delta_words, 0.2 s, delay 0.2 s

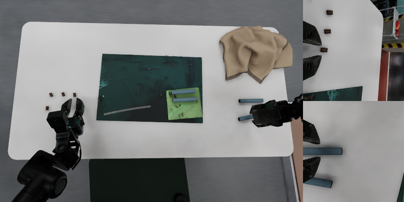R 474 818 80, -9 100 -1, -19 0 98, 28. L -275 825 144, -14 57 81, 98 0 17, 21. Camera 850, 5 98 17, 100 -5 0

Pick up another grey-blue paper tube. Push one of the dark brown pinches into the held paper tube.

R left 7 down 18 tipaway 0 open 2 L left 4 down 14 away 13 tipaway 0 open 1
